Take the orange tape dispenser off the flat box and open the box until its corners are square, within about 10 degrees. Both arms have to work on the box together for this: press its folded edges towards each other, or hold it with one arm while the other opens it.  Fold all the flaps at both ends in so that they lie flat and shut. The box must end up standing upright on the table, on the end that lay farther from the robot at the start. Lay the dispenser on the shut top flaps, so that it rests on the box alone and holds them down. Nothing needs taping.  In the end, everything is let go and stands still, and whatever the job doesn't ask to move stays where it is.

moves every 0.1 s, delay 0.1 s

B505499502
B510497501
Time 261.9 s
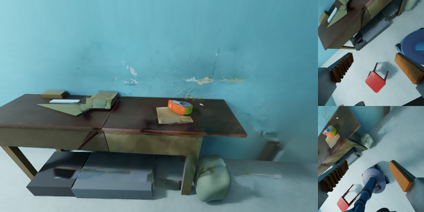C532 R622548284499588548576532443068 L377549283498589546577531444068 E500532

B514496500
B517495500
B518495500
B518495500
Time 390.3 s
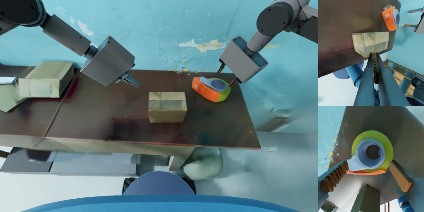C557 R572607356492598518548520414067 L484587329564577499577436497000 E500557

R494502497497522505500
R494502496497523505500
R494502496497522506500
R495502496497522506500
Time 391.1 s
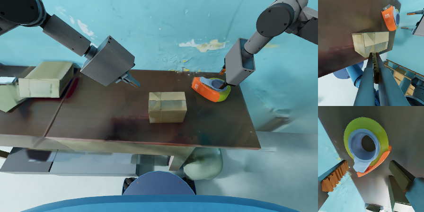C557 R568608353488598516478514403067 L484587329564577499577436497000 E500557

R495502497497518504500
R495501497497518504500
R496501498497516504500
R496502498497514504500
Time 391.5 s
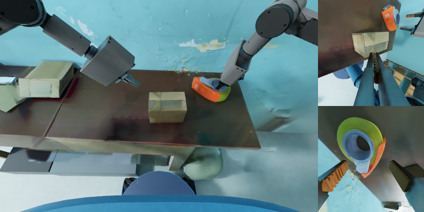C557 R566608351487598516452508413067 L484587329564577499577436497000 E500557

R497502497497514503500
R497501498497512502500
R497501498498510502500
R497501498498509502500
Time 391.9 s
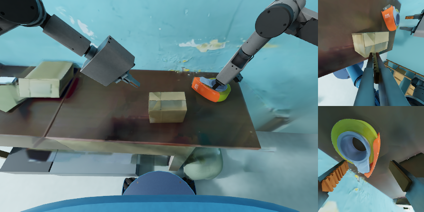C557 R564608350486598515435502424067 L484587329564577499577436497000 E500557

R498501499498507502500
R499502500499505501500
R499502500
hold
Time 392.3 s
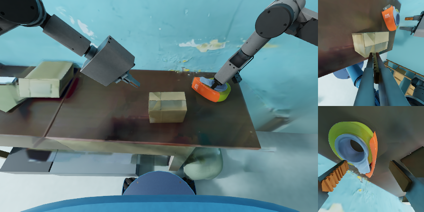C557 R564608350486598514428500430067 L484587329564577499577436497000 E500557

hold
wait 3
R500507500
R499513500500499501500
R499515500500498501500
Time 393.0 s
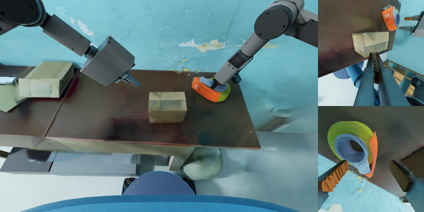C557 R564609350486598515428500430067 L484587329564577499577436497000 E500557

R499515500499498500500
R499514500499498500500
R499510500
R499510499
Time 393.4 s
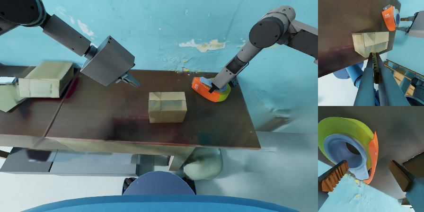C557 R563614350485598514430499428067 L484587329564577499577436497000 E500557

R499511500
R500510500
R500509500
R500509500
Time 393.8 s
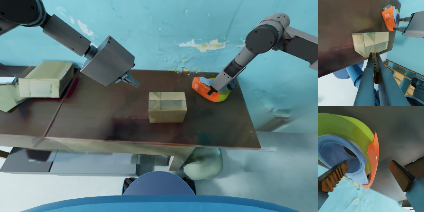C557 R563618350485598514431499428067 L484587329564577499577436497000 E500557

R500508500
R500507500
R500507500
R500506499
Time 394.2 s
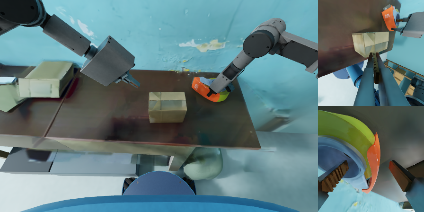C557 R563621350485598514431499428067 L484587329564577499577436497000 E500557

R500505499
R500505500
R500505500
R500505500
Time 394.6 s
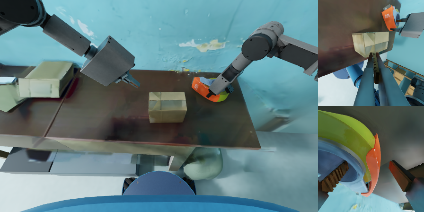C557 R563623350485598514431499428067 L484587329564577499577436497000 E500557

R500505500
R500504500
R500503500
R500503500
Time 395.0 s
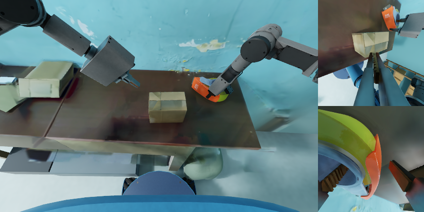C557 R563624350485598514431499428067 L484587329564577499577436497000 E500557

R500504500
R499504500
R500503500
R500504500
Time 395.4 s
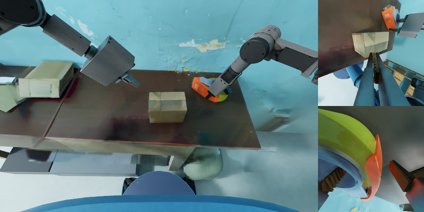C557 R563625350485598514431499428067 L484587329564577499577436497000 E500557

R500504500
R500503500
R500503500
R500503500
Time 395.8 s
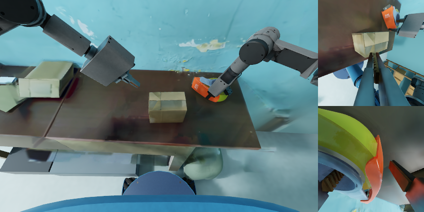C557 R563626350485598514431499428067 L484587329564577499577436497000 E500557

R500502500500499500460
R500502500500499500460
R500501500500500500460
R500501500500500500463
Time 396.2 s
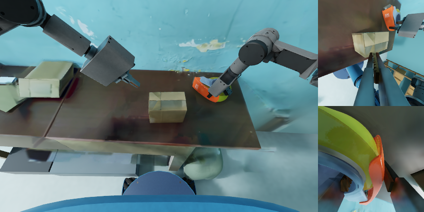C557 R563627350485598514431499428038 L484587329564577499577436497000 E500557

R500501500500500500463
R500501500500500500463
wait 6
R500496500 L494500500
R500490500 L488499499
R500488499 L487498498
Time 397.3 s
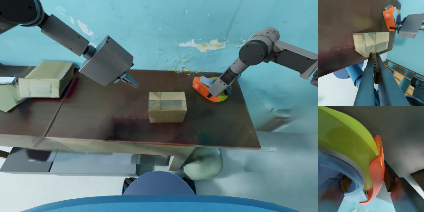C557 R563626350484598514431499428038 L483587329564577499577436498000 E500557

R500487500 L487497499
R500487500 L486498499
R499488500 L486498498
R500490500 L488498499
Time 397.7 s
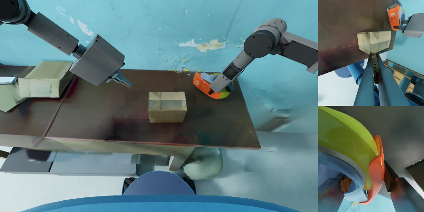C557 R563620350484598514431499428038 L477586328564577499577436498000 E500557

R500489500 L488498499
R500488500 L487498499
R500487500 L487498499
R500487500 L487498499
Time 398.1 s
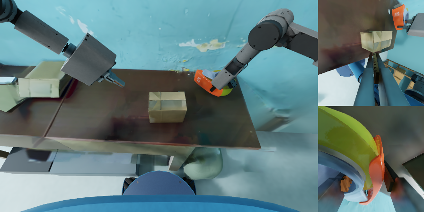C557 R563615350484598514431499428038 L472585328564577499577436498000 E500557

R499488500 L487498499
R499489500 L488498499
R500490500 L489498498
R500494500 L493499499
